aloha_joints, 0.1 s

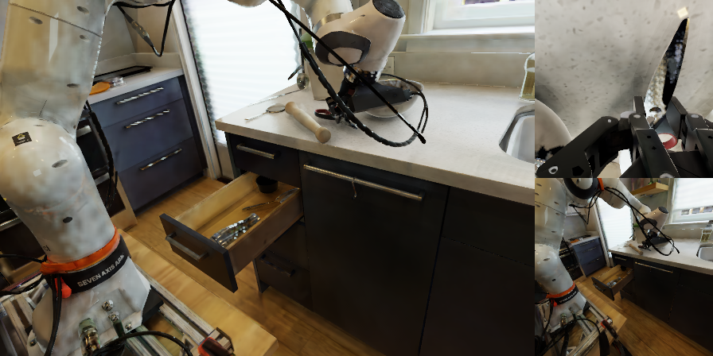R joints -12 31 -8 -96 48 126 -103, 699 -122 33, 29 47 -84, -82 57 3, 23. Camera -85 -569 375, 61 61 -50, 65 -75 -13
[-0.204, 0.540, -0.146, -1.676, 0.833, 2.191, -1.799, 0.27]

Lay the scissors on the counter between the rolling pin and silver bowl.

[-0.218, 0.551, -0.127, -1.687, 0.881, 2.226, -1.857, 0.00]
